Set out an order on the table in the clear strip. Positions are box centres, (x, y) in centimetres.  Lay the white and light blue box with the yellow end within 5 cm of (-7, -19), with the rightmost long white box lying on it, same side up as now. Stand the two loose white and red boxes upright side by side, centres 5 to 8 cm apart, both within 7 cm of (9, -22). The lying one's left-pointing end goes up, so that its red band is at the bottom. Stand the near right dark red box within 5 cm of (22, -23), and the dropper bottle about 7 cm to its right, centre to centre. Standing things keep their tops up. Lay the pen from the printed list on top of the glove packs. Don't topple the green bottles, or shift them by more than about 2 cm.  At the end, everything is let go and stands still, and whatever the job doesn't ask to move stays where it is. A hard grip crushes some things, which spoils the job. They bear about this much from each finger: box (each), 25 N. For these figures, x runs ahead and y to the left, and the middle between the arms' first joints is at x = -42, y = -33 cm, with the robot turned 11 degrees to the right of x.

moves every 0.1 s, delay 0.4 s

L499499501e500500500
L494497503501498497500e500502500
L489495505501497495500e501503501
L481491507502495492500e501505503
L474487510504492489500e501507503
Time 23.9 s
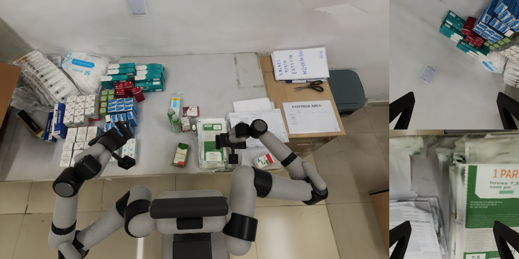C566 R543757339500600500400500499089e604700279 L436680328500564577417543464089e403707234

L468487511504491488500e502509504
L463487512504491486500e501510506
L457487514505489484500e502511508
L453490515505488482500e502512509
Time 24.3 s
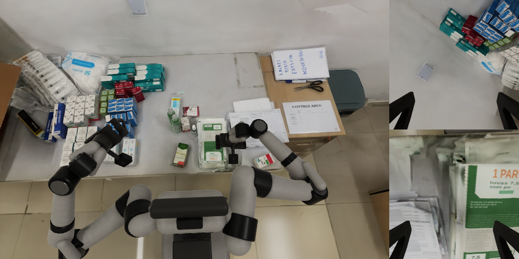C566 R543757339500600500400500499089e604700279 L430678331501563578423550460089e402709236

L450493516505488480500e502513511
L447498517504488478500e503514514
L446504519504488477500e503514517
L445510521503488477500e504515518
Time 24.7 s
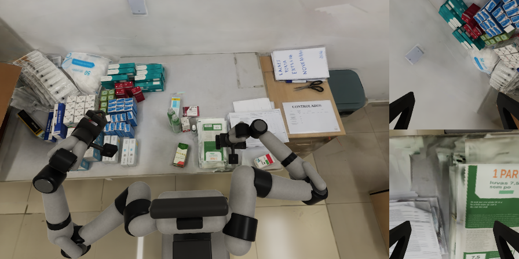C566 R543757339500600500400500499089e604700279 L414674336502559581441566454089e403713239

L447518524502488476500e504514521
L452526527500488475500e505514523
L459534531499490475500e507514526
L467540535498491476500e508513529
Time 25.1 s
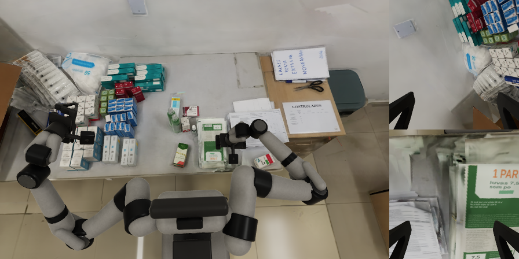C566 R543757339500600500400500499089e604700279 L395676343505555583468580449089e403717245

L477547540496492476500e509511531
L489551545494494476500e510509533
L502554549492496478500e511507536
L515554551491498480500e513505537
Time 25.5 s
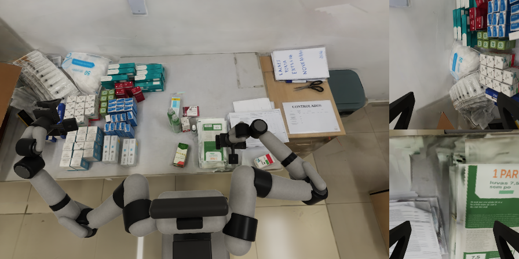C566 R543757339500600500400500499089e604700279 L375692356513555583508583444089e405723256

L530553553490500482500e514502538
L542551553488501485500e515499538
L555548551487503488500e517497539
L563542548488505492500e519494538
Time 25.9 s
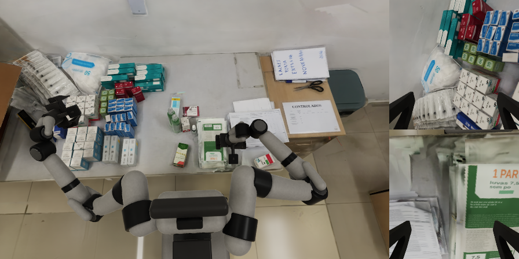C566 R543757339500600500400500499089e604700279 L375716376527559576534568435089e409726270

L570537544488507495500e520491538
L574533538487507498500e521488536
L576527531488508501500e521486534
L575522525489509504500e522485532
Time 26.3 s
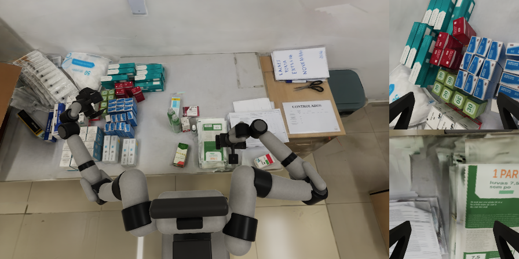C566 R543757339500600500400500499089e604700279 L396739397541568561540546421089e414724285

L571519519490508507500e522483530
L566516514492508510500e522482527
L561513510494509512500e522481524
L552510507495508513500e522481522
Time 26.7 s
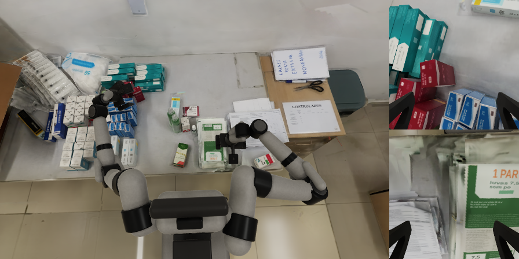C566 R543757339500600500400500499089e604700279 L423752409547577542530531410089e421720298

L545507505496508514500e522481520
L538504504498507514500e520481517
L532502502499506514500e518483514
L525501502501505514500e517485511
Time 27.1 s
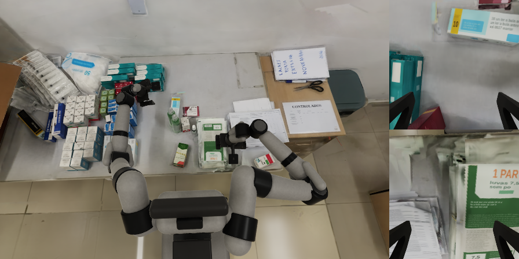C566 R543757339500600500400500499089e604700279 L449760413539589524513521403089e429713308

L519500503501505513500e515486509
L515499503502504512500e514487508
L512498502502503510500e511489506
L509497503502503508500e509491505
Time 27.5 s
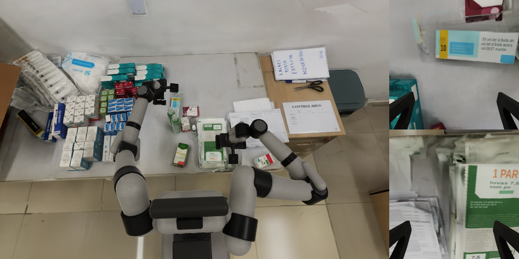C566 R543757339500600500400500499089e604700279 L464763414521596516498517401089e436706315

L505498504502502506500e507494503
L503499503502500503500e504497502
L503500501e502499501
L502501501
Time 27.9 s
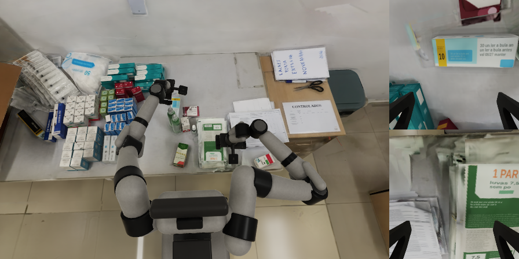C566 R543757339500600500400500499089e604700279 L469763414507599515489516402089e441701318

L502500502
L502500502
hold
hold
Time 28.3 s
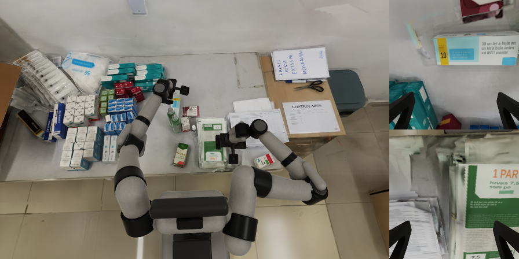C566 R543757339500600500400500499089e604700279 L470763414502599516487516402089e442700319

hold
hold
hold
hold
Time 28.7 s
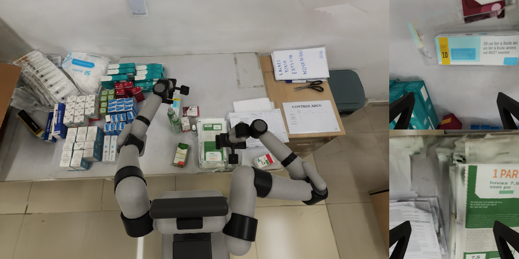C566 R543757339500600500400500499089e604700279 L470763415502599517487517402089e442700319

hold
L501503499500501500486
L503505498500501500486
L503506498500500500493
L504507498499500500485
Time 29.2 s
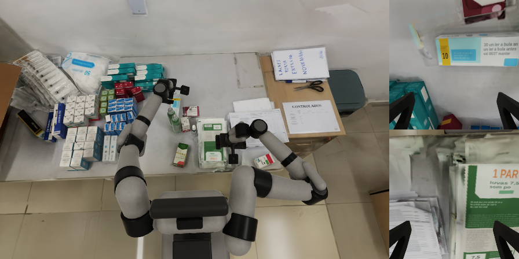C566 R543757339500600500400500499089e604700279 L470763415502599517487517402089e443700319

L504508498499500500485
L503507498500500500493
L503506498500501500486
L503508498500500500486
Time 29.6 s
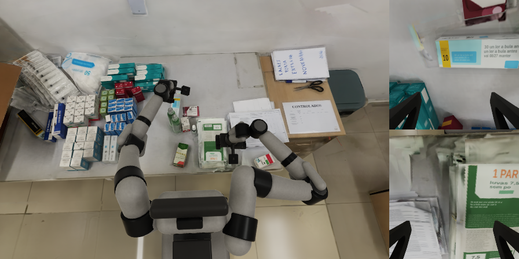C566 R543757339500600500400500499089e604700279 L471764415502598517487517402071e443700319

L504507499500501500493
L504508498500500500486
L502508498500500500485
L503507497500501500492
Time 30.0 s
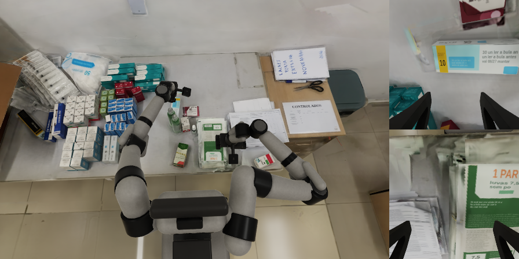C566 R543757339500600500400500499089e604700279 L472766414503598517487517402044e444701319

L503507497500501500486
L503508498499500500486
L503507498499500501493
L505506499500500500490
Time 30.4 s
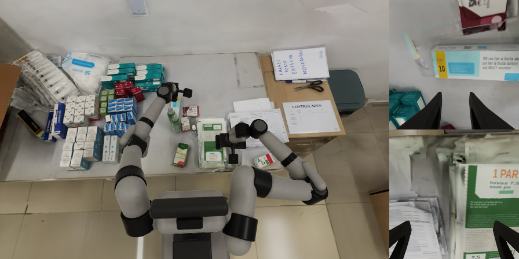C566 R543757339500600500400500499089e604700279 L474768414503598517487517402029e445702319

L504505500501500500490
L502507498
L501509497
L502509498
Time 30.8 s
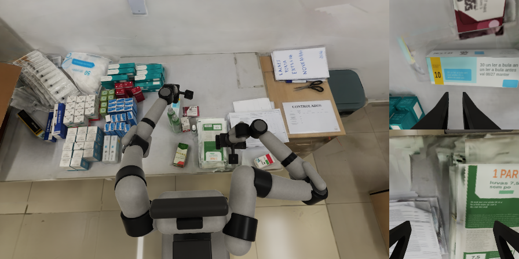C566 R543757339500600500400500499089e604700279 L475771413502599517487517402011e446702319

L503508498
L503507498
L502507499
L502508498
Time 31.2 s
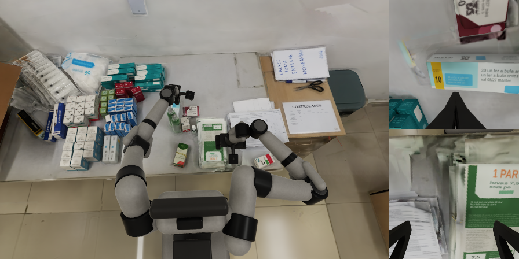C566 R543757339500600500400500499089e604700279 L476773413502598517487518402000e448703319

L503508498
L502508499
L502507499
L502507499
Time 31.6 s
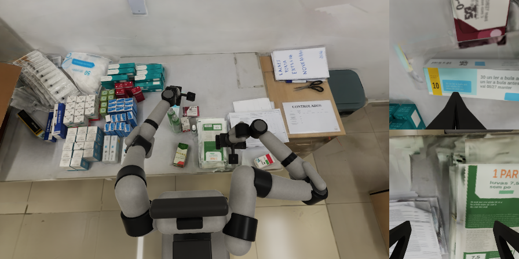C566 R543757339500600500400500499089e604700279 L478775413502598517487517402000e449704319

L502507500
L502507500
L501507499
L501508499
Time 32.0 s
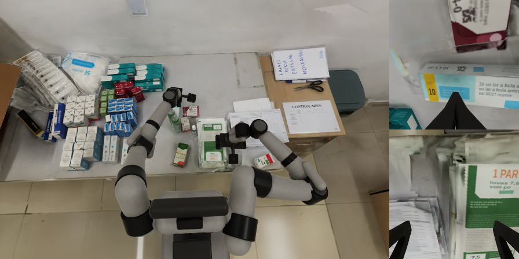C566 R543757339500600500400500499089e604700279 L478777412502598517488517402000e450704319

L500508500
L501508500
L502507500
L502506499
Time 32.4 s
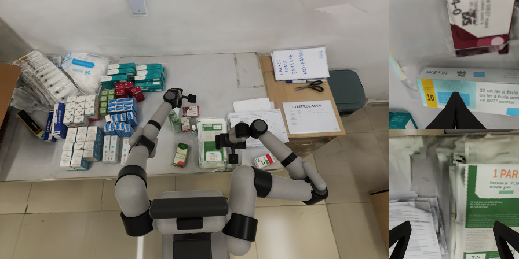C566 R543757339500600500400500499089e604700279 L478780413502598517488518402000e453705320

L501507498
L500508498
L500508497
L500508497
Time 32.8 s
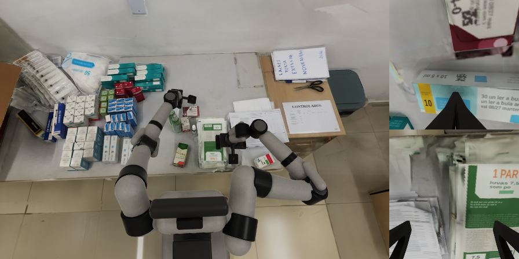C566 R543757339500600500400500499089e604700279 L478782413502598517488517402000e454705320

L500509496
L500500500500500500500
L500500500
L500500499
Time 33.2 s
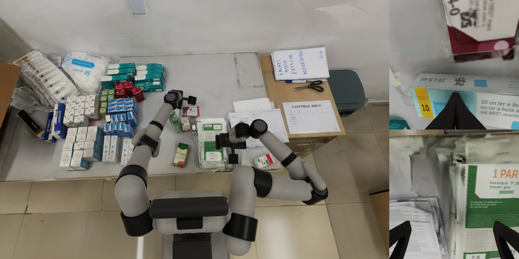C566 R543757339500600500400500499089e604700279 L478784413502598518488518402000e455705320

hold
hold
L498502499
L497504499
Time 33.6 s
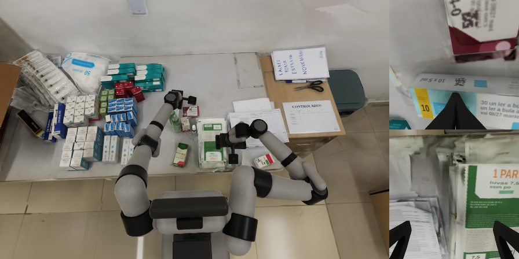C566 R543757339500600500400500499089e604700279 L479784413502598518488519403000e456705320

L492504501
L487505501
L481505501
L474506501
L466506500
L464507499
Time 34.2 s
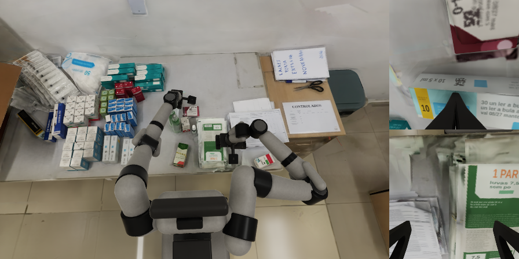C566 R543757339500600500400500499089e604700279 L478784414503598518488519403000e456705320

L465508498
L466509496
L465508494
L463509492
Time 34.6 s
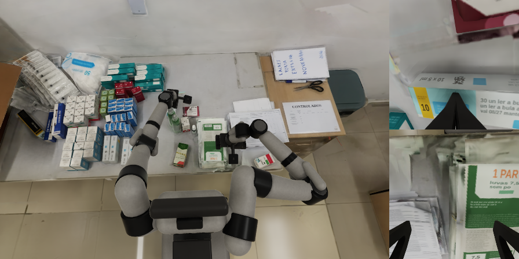C566 R543757339500600500400500499089e604700279 L471784415503598519487519403000e453704320

L465510491
L468511490
L469512489
L468512488
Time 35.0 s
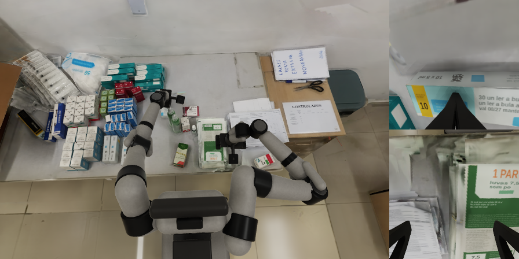C566 R543757339500600500400500499089e604700279 L461784415503598520487520403000e448704319

L477505489
L486498490
L490484487498499501540
L490472484499500501540
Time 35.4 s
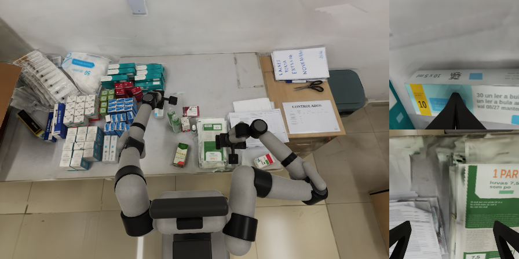C566 R543757339500600500400500499089e604700279 L451784413503598520487521403000e440705317

L488480489499500501540
L487494495499499501538
L494501497499499501526
L498502497499499500511
